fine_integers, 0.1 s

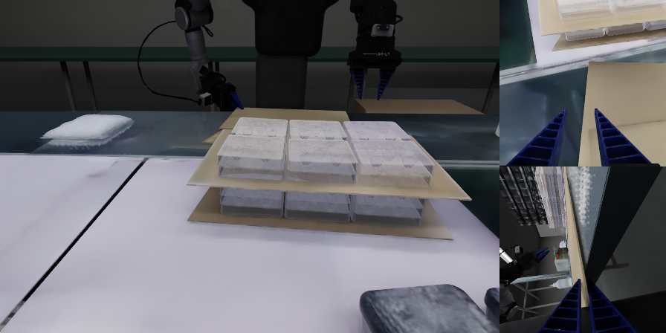R 26 -159 3, 83 52 -18, -15 -9 -98, 11. L 345 187 127, 54 -11 -84, -20 -98 0, 39. Camera 1139 -62 298, -90 -5 -42, -6 100 -1
2646,-15941,342,-15758,8810,-7264,1131,34499,18682,12692,29443,-2918,8803,3910

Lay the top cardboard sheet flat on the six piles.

2688,-16096,357,-15805,8786,-7309,0,35486,21204,13919,29298,-2776,9370,4028
